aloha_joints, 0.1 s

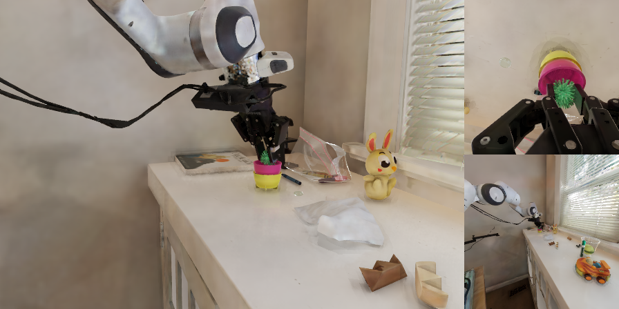R joints 11 40 8 -75 -14 135 20, 796 222 71, 35 2 -94, -9 100 -1, 28. Camera 217 -352 238, 63 75 -20, 77 -64 0
[0.188, 0.691, 0.141, -1.303, -0.246, 2.348, 0.352, 0.33]

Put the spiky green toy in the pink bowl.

[0.188, 0.691, 0.141, -1.303, -0.246, 2.348, 0.352, 0.60]
